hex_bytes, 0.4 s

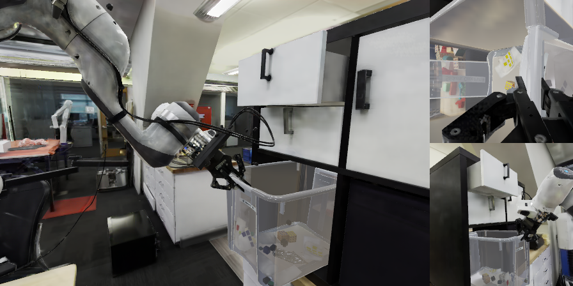R 95 225 606, 76 65 -3, -62 71 -32, 19. Camera 542, 0 15 99, 100 -2 0

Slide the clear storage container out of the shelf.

800800800800800800FFD
